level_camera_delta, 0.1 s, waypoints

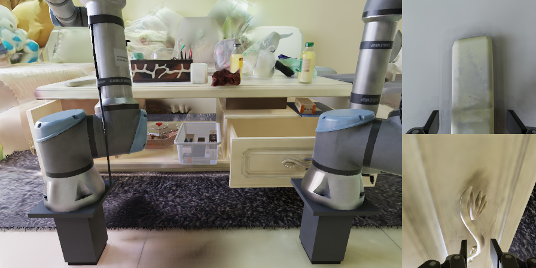R 377 382 762, -57 41 71, -1 86 -50, 29. L -424 119 1227, 6 99 16, 92 0 -39, 77. Camera 493, 0 33 94, 100 1 0

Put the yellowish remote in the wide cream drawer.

R500500500500500500499 L501504500500500500499
